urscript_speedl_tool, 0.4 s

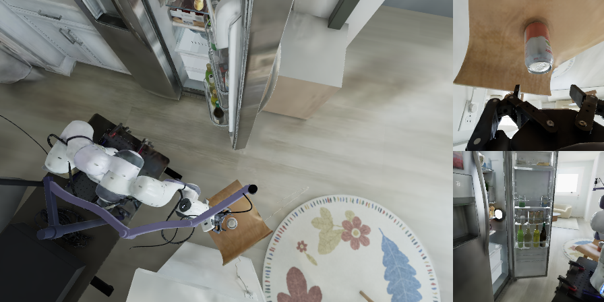R 17 1299 -139, 63 71 -32, 46 -1 89, 88. Camera 2054, 0 98 22, 100 0 0

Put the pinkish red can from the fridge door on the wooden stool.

speedl(in_tool([-0.001, -0.001, -0.002, 0.00, 0.00, 0.00]), a=5)
rq_move(1)
